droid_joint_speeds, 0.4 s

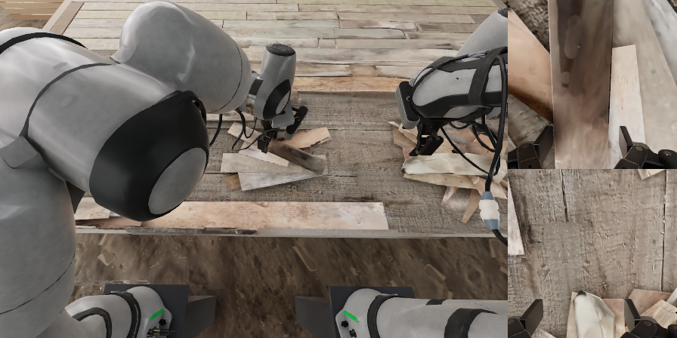R joints 3 -4 -19 -142 -10 138 -93, 451 -444 152, -1 -8 -100, 100 -9 0, 90. L joints -39 39 6 -101 -8 134 90, 530 -51 13, -9 1 -100, -87 48 9, 75. Camera 72 4 706, 46 0 -89, 1 -100 0

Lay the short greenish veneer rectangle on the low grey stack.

[0.00, 0.00, 0.00, 0.00, 0.00, 0.00, 0.00, 0.00, 0.00, 0.00, -0.01, 0.01, 0.02, 0.00, -0.01, 0.49]
